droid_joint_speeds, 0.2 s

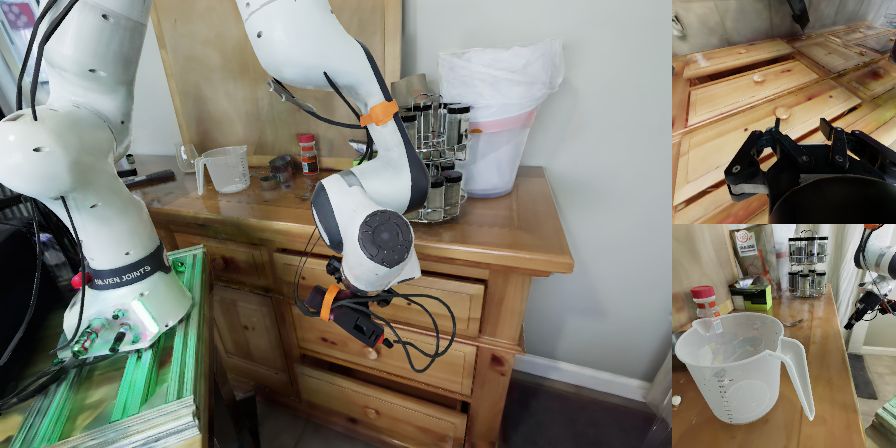R joints -7 31 -17 -137 68 126 -122, 399 -51 -105, 9 67 -73, -64 60 47, 70. Camera 217 -590 350, 25 85 -46, 94 -32 -10

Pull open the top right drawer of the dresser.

[-0.03, 0.17, 0.07, 0.10, 0.11, 0.03, -0.09, 0.19]
